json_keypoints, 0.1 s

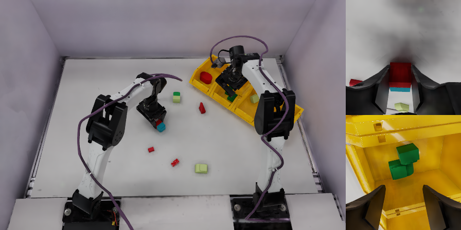R 494 -270 76, 33 2 -95, 67 -71 21, 58. L 361 76 15, -3 2 -100, 66 -75 -3, 31. Camera -149 25 952, 51 -2 -86, -2 -100 1
{"right": {"points": [454.9, -273.1, 189.1, 468.0, -242.6, 67.4, 519.8, -298.2, 83.9]}, "left": {"points": [363.9, 73.7, 134.9, 377.7, 57.3, 14.1, 343.8, 95.5, 15.9]}}

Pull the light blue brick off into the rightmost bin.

{"right": {"points": [432.8, -251.4, 253.6, 459.6, -220.2, 134.5, 507.9, -276.4, 155.5]}, "left": {"points": [365.0, 76.9, 172.9, 370.1, 65.3, 53.2, 356.8, 80.3, 52.9]}}
